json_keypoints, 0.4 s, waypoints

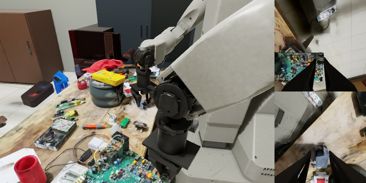R 382 116 21, -1 4 -100, 79 61 1, 51. L 287 507 88, 0 1 -100, -87 50 1, 22. Camera 323 773 451, 11 -86 -49, -99 -13 0
{"right": {"points": [383.1, 111.8, 140.7, 353.6, 94.5, 20.4, 409.6, 137.6, 21.2]}, "left": {"points": [286.8, 505.6, 208.5, 268.3, 516.9, 88.6, 304.7, 496.1, 88.4]}}

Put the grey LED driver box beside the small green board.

{"right": {"points": [391.5, 108.7, 137.0, 368.0, 95.4, 16.5, 414.5, 130.3, 17.6]}, "left": {"points": [286.8, 505.6, 208.4, 277.8, 511.5, 88.5, 295.1, 501.6, 88.4]}}
